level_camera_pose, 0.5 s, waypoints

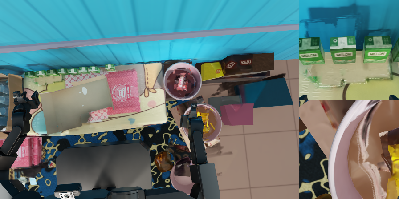R 222 1250 -9, -2 99 15, 99 3 -10, 71. L -666 1176 141, -6 57 82, 100 1 7, 59. Camera 1377, -1 100 9, 100 1 0
R555812248498599515599503490071 L334794285494557582600501507059

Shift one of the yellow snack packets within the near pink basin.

R577814233500600501599500488073 L334794285494557582600501507060
